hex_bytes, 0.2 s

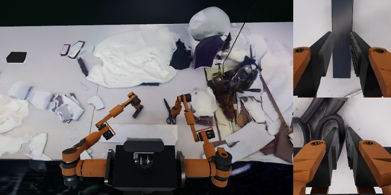R 221 1453 668, 1 100 0, 88 -1 47, 9. L -115 1406 735, 9 98 16, 86 0 -51, 21. Camera 1472, -2 85 52, 100 2 0

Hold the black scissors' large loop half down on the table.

7EF7FE79C7FF7F87FEFFF800800800800800800AF2
